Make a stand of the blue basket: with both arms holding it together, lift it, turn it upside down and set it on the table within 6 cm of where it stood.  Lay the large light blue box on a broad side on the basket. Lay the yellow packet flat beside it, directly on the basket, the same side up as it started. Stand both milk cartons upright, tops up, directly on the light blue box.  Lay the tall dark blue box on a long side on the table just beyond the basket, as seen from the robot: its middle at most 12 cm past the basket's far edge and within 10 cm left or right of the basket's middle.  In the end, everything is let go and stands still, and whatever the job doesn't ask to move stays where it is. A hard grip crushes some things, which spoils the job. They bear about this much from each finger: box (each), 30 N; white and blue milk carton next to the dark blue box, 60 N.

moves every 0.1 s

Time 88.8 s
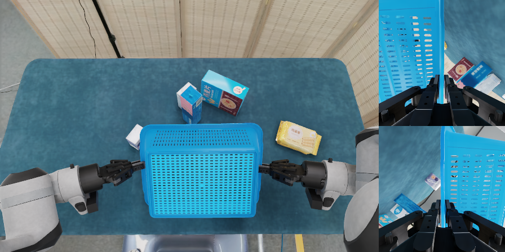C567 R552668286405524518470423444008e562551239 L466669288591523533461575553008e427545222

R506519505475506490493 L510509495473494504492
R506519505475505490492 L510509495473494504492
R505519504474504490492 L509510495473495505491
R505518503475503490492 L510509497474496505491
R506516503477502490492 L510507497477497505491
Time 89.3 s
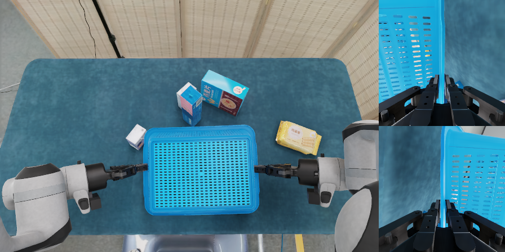C567 R552676287409539514459414471009e560550237 L466677288587540530453585525009e429545221

R506512502482500491491 L511503497480499503491
R506510501485498492491 L512501495484500502491
R506508500487497494491 L511500494486501501491
R505508498488495494491 L511501494487502501491
R505509497488494494491 L511502493487503501491
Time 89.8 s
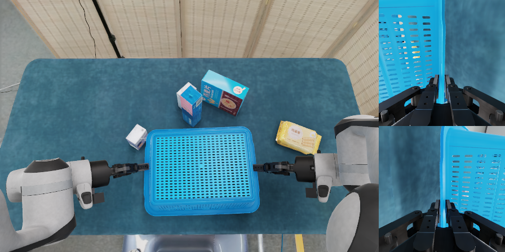C567 R553680288412547512452413489009e558550237 L466681289584549526448585506009e430545222

R505511497488494494491 L511504494488503502491
R505512497489493494491 L511504494488503502491
R505510497491493495491 L511501493491504501491
R504509497494493495491 L511498493493504500491
R504507497496492496491 L510495493496504500491
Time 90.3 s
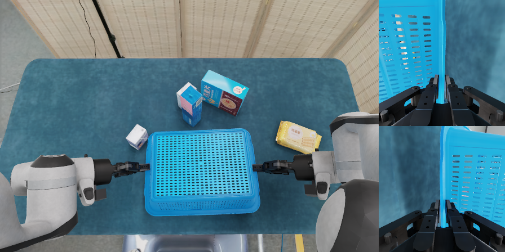C567 R553682288414550508450413498009e556551239 L466684289582553521447585498009e431546225

R504505497497492496491 L510494493497504500491
R504505497497492496491 L510493493497504500491
R504504497497492496491 L510492493497504500491
R503504498497493497491 L510492494498503500491
R502504498498495498491 L508491496
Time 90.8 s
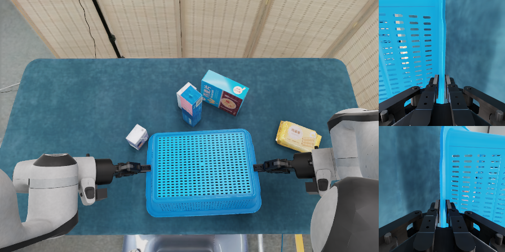C567 R554682289414552505448414498009e555552240 L467685288582554518446584497010e431546225

R501503496499496499491 L507491496
R500502496499496499491 L506491496
R500501496499497500491 L506491496
R500500496499497500491 L506490496
R500500496499497500491 L506490496
R500512496499497500491 L506502496
R500523496499497500491 L506513496
R499538497499497500491 L506528497
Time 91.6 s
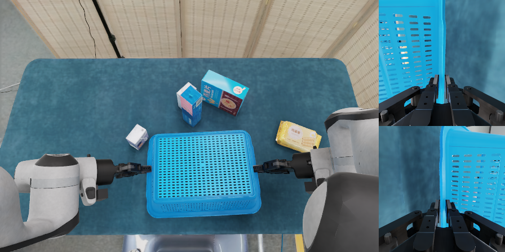C567 R554685288415553502447415499009e554554243 L467687288582555517445584496010e432547227

R500549498 L506540498
R500542500 L507535501
R501536501 L508530502501501497490
R501527503503499502490 L508523504502501497490
R501519506504499502490 L507516506503500496490
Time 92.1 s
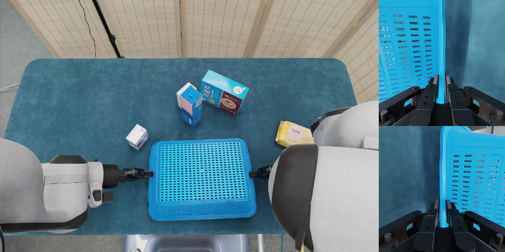C567 R554699286416555499445416500010e551563254 L467699286581556514444583495010e433553239

R500515507505500503490 L507511506504499496490
R500508507505500503490 L507505505504499496490
R500503506505500503490 L506500504504499496490
R499500506505500503490 L506496504504499496490
R499498506505500504490 L506494504504499497490
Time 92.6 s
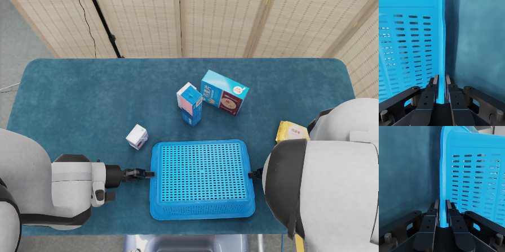C567 R554702286417555498445417500010e550566257 L468703286582556514444583495010e433556244

R498497506505501504514 L506493504504499497514
R498496506505501504509 L507492504504499497509
R500494505504501503509 L503490502503499497509
R502491504503501504500 L500488501502498497500
R511486504503501503500 L489484500502498498500
